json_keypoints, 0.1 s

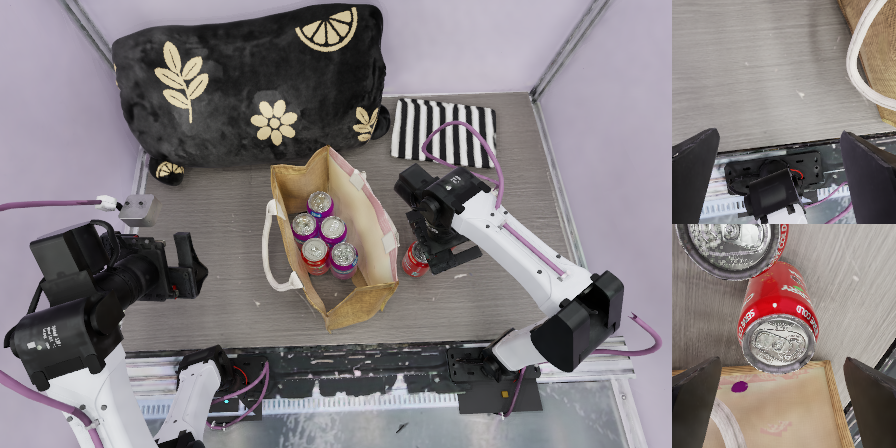R 235 -159 144, 4 -26 -96, -96 -28 4, 85. L 170 307 298, 62 -15 -77, -9 -99 12, 86. Camera -1 36 910, 37 0 -93, -4 -100 -2
{"right": {"points": [230.2, -127.7, 259.7, 285.5, -144.8, 142.1, 184.3, -174.1, 146.1]}, "left": {"points": [96.0, 325.0, 390.6, 165.5, 254.9, 304.4, 175.4, 359.2, 292.1]}}

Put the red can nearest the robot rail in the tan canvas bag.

{"right": {"points": [230.2, -127.8, 227.3, 287.9, -143.7, 110.6, 186.6, -173.8, 112.5]}, "left": {"points": [95.9, 325.1, 390.7, 165.6, 255.0, 304.6, 175.5, 359.4, 292.3]}}
